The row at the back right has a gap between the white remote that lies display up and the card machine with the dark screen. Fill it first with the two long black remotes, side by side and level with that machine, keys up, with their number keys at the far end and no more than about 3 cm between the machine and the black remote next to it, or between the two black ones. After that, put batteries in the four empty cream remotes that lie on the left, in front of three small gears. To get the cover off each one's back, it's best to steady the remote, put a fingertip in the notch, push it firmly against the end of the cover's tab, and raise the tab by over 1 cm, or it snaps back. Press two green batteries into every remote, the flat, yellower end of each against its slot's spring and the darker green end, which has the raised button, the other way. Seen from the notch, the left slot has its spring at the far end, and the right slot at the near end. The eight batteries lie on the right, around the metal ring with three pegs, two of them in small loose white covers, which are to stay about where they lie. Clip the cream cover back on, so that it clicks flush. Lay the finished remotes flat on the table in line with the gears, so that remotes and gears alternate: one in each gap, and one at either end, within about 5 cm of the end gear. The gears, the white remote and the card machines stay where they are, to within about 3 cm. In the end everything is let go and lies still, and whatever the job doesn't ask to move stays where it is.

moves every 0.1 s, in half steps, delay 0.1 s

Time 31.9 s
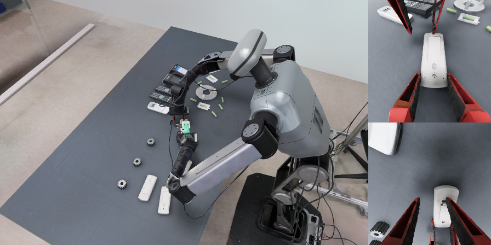C550 R495785491500600502600500508045 L504791471493564576600500508048

R499496516
R497496527
R497496533
R498496537
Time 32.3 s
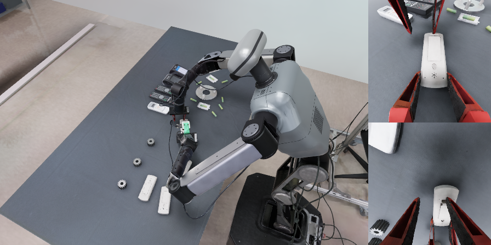C550 R495785491500600499600500510045 L504791471493564576600500508048

R508496537
R521496537
R533492533504504499500
R538494530506504500500
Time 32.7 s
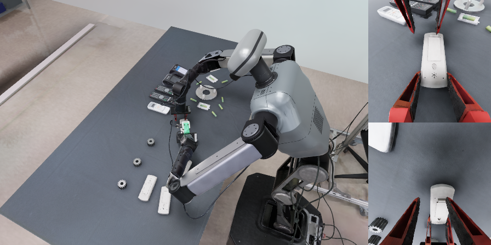C550 R499784489500600497599501511045 L504791471493564576600500508048

R526496517508504501500
R510500508508504501500
R501500504506504500500
R498500506506504500500
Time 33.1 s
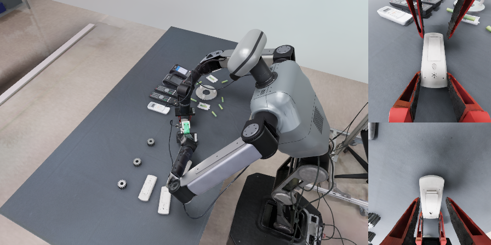C550 R503784485500600496599500510045 L504791471493564576600500508048

R496500518508504501500
R496500530508504501500
R494500536508504501500
R493500538508504501500
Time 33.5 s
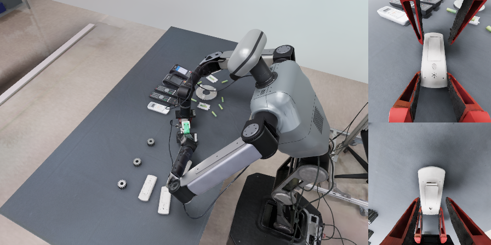C550 R503784483500600496599500510045 L504791471493564576600500508048

R493500538508504501500
R493500538508504501500
R495498528506504500500
R495498521
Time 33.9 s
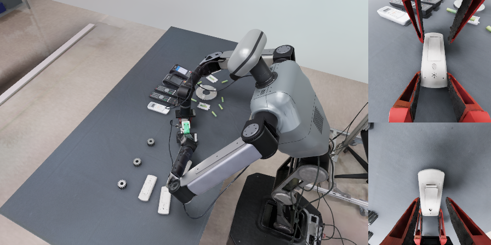C550 R503784485501600499599500510045 L504791471493564576600500508048

R495500513
R497498508
hold
hold
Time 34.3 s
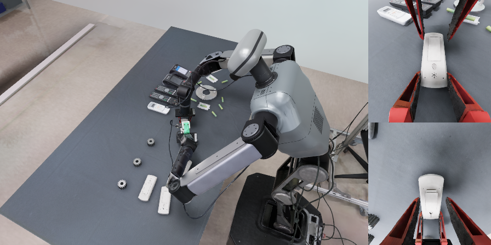C550 R503784487500600500600500509045 L504791471493564576600500508048

hold
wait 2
R499508497
R498514495
R499518496
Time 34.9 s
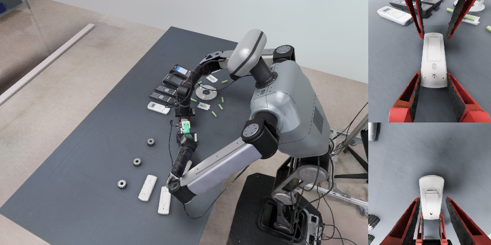C550 R502784488500600501600500508045 L504791471493564576600500508048

R503518492
R505514493
R503508492
R501504492
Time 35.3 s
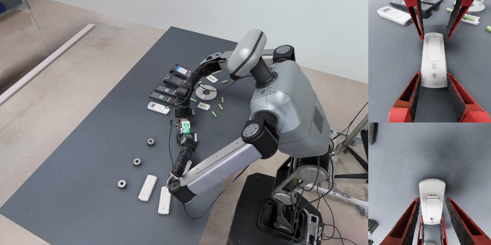C550 R502786488500600501600500508045 L504791471493564576600500508048

R501504492
R501504492
R502504494
hold
hold
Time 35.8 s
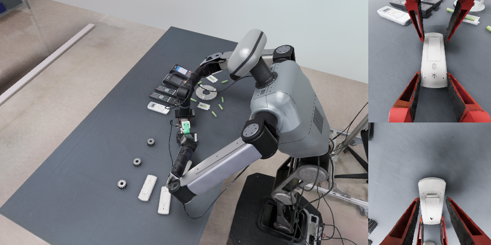C550 R503787487500600500600500508045 L504791471493564576600500508048

R500500500497498501473
R500500500499498502473
R500500500500500500481
R502500501500500500494
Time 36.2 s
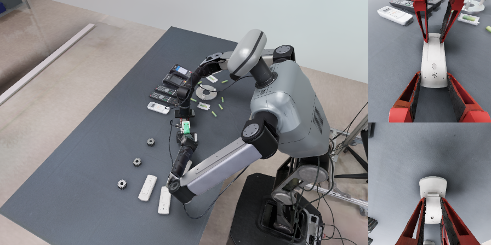C550 R502786487500600500600500509024 L504791471493564576600500509048

R502500501500500500494
R502500501500500500494
R500500500500500500504
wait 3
R501488503
R503476503501502498500
R524470504500500500500
R544466509500496500500 L496502499
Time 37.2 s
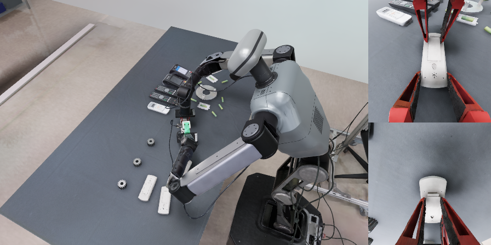C550 R504784486500600499600500509024 L505791471494564577600500508048

R565482514 L496500501
R577498522503498499500 L496500501
R555520519 L496500501
R534540512 L496502499
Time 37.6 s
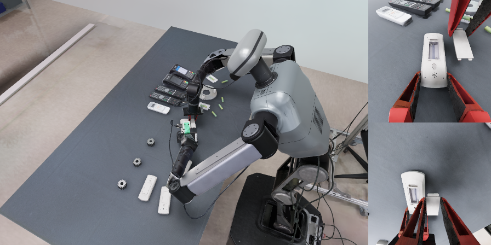C550 R516782487500600500599500513024 L505791471494564577600500508048

R515546505 L496502499
R508546501498498499500
R502536501
R502526501
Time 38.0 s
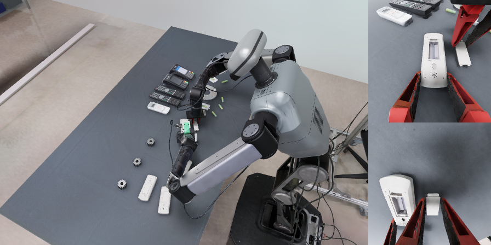C550 R518790488500600499599500513024 L504791471494564577600500508048

R499512502
R497504501
hold
hold
